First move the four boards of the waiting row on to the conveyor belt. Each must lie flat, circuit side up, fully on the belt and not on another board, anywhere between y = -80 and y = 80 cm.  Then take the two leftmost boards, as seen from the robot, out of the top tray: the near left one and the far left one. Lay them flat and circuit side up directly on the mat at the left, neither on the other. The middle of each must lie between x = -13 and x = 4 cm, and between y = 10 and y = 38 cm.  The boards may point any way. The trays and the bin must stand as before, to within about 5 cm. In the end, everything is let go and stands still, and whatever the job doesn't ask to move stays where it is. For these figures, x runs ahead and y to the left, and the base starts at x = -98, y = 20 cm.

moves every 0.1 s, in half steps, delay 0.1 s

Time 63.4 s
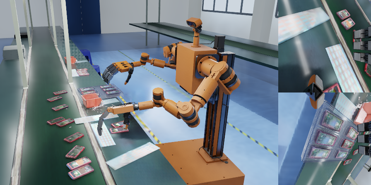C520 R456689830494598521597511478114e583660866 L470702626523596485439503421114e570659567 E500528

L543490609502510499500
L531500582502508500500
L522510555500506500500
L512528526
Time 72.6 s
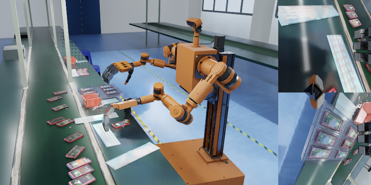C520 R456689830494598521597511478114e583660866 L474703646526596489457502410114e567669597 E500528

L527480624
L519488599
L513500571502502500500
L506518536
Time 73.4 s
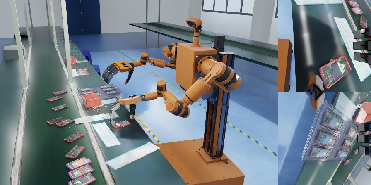C520 R457689830494598521597511477114e583660866 L480709671525596489454502411114e567670618 E500528

L498494501
L498492501
L498492501
L497492503
L498492501
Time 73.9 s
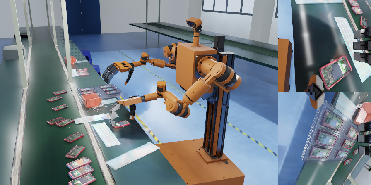C520 R457689830494598521597511477114e583660866 L480710671525596488454501411114e568670618 E500528

L498494501
hold
hold
hold
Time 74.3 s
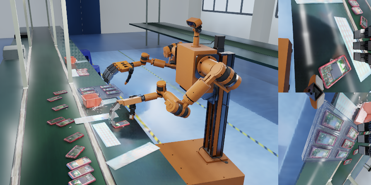C520 R457689830494598521597511477114e583660866 L479709672525596489454502411114e568670618 E500528

hold
L499512498
L499524498502500500500
L499524498
L499518498
L497516497
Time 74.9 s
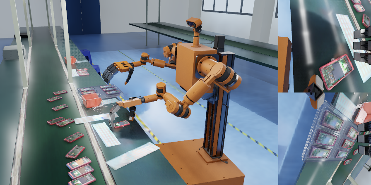C520 R457689830494598521597511477114e583660866 L479713672525596491454503411114e569671619 E500528

L497514497
L498508500
hold
hold
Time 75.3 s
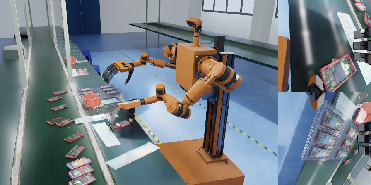C520 R457689830494598521597511477114e583660866 L479715671525596490454503411114e569671619 E500528

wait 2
L487498503500500498472
L474498504500500498472
L485480504
L496456501
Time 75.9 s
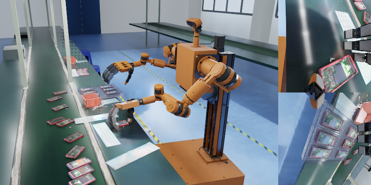C520 R457689830494598521597511477114e583660866 L476715671526596490454503411087e568670620 E500528

L498444500
L500438500
L500464500
L498490501
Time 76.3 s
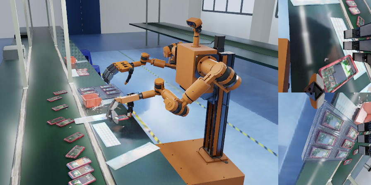C520 R457689830494598521597511477114e583660866 L475704672525596490454503411087e566668619 E500528

L500500500
hold
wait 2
L497498479
L494498457
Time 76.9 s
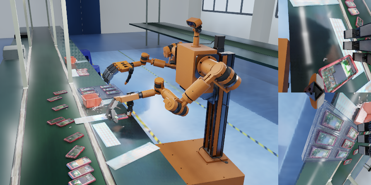C520 R457689830494598521597511477114e583660866 L475703671525596490454503411087e565668617 E500528

L487500425500498502500
L483500399
L482500387500496500500
L481498382
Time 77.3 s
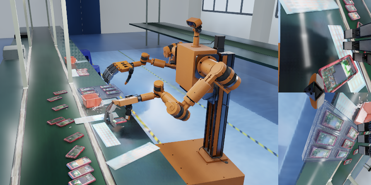C520 R457689831494598521597511477114e584660866 L473704654525596491455503411087e565669603 E500528

L481498382500496500500
L481498380
L481500380498496500500e510474406
L481500382e513470413
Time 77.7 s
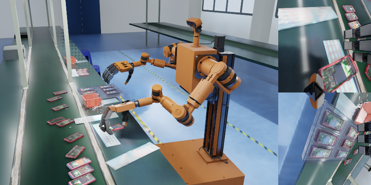C520 R457689831494598521597511477114e584660866 L469703630526596491458503410086e568667584 E500528

L479496382500498500500
L481500380500496500500
L483498383
L483498383498496500500
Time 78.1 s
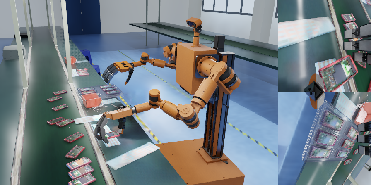C520 R457689831494598521597511477114e584660866 L465703605526596492460503409086e572660567 E500528

L481498380
L483498383500496500500
L483498381
L480498384500498500500
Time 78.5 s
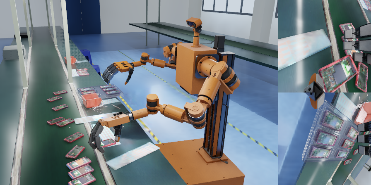C520 R457689831494598521597511477114e584660866 L461703580526596492462503408087e577654554 E500528

L480498384500496502500
L482498385
L483498381498496500500
L481496380
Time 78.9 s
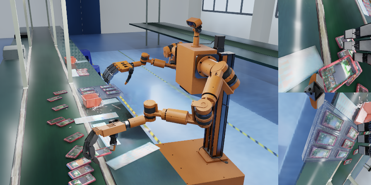C520 R457689831494598521597511477114e583660866 L457703555525596493464502407087e582648547 E500528

L482498385
L481496384500496500500
L481496382
L481496384
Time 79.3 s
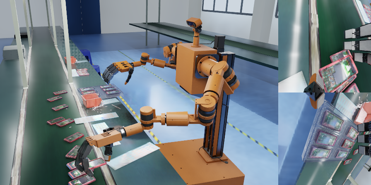C520 R457689830494598521597511477114e583660866 L453703530526596493466502406087e582644544 E500528

L483500391500498500500
L482500397500496502500
L487522425
L493540451
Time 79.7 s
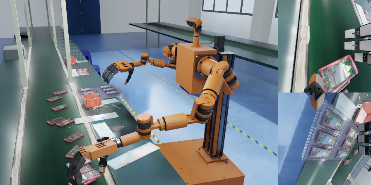C520 R457689830494598521597511477114e583660866 L449703506525597494469502405087e577643547 E500528

L498556473
L499564485
L501550496
L501534504
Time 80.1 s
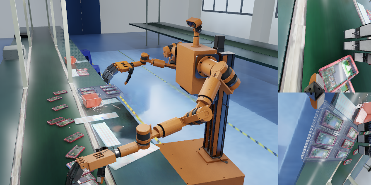C520 R456689830494598521597511478114e583660866 L448713500525597493469501405087e570653559 E500528

L499514504
L499504504
hold
hold
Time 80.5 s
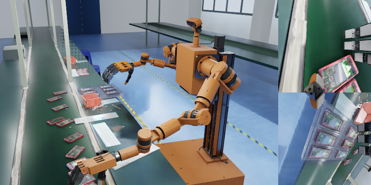C520 R456689830494598521597511478114e583660866 L449717501525597494469502405087e567654563 E500528

hold
R492512500 L500498500500500500530
R484524500 L500498500500500500530
R480530499 L500482500500500500508
R476534498498502500500 L502466500
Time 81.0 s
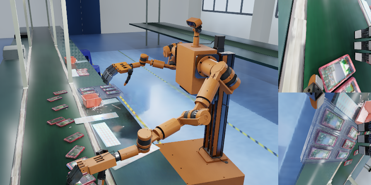C520 R454693830494598520597510477114e581662865 L448716502525597495468503405115e568653561 E500528

R478532499 L515454499
R482526498 L526452502
R490518498 L555450509
R498514500 L575442522
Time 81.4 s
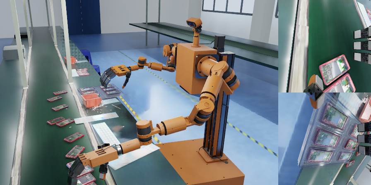C520 R450699830495598520597510476114e577666862 L452707504525597493468502405115e579645548 E500528

R500508500 L589450525
L589446523
L573458520
L556466514
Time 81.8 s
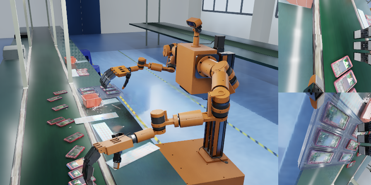C520 R450701830495598520597510476114e577667861 L469696509525597493468502405115e597633533 E500528

L528484511
L508498500
hold
hold
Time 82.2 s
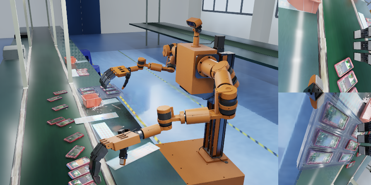C520 R450701830495598520597510477114e576667861 L475692510525597494469502405115e603629530 E500528

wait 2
R476498498500492502500
R451496496500486502500
R460498494500492502500
R479506493
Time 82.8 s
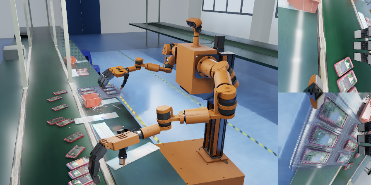C520 R445701830493598519598511481114e569668860 L474693510525597493469502405115e602629530 E500528

R493506496
hold
hold
hold
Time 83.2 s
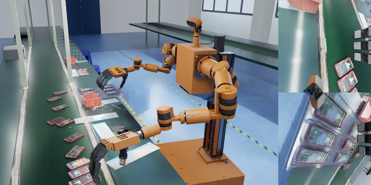C520 R443702828492598519598511482114e566669859 L475693510525597494469502405115e603629530 E500528

hold
R498504500
R496510499
R496512499
R500514498
R497510497
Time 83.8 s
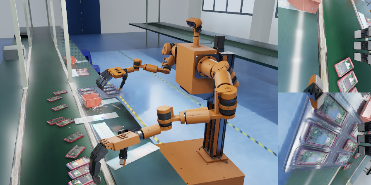C520 R442703828492598519598511482114e565670858 L475693510525597494469502405115e603629530 E500528

R491506496
R489502495
R491502496
R494502499
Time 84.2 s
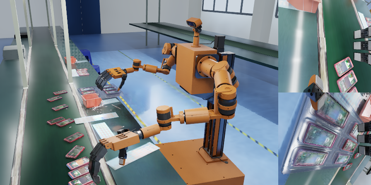C520 R441704828492598518598511482114e564670857 L474693510525597493469502405115e602629530 E500528

R498502501
R505504505
R511506507
R513506507
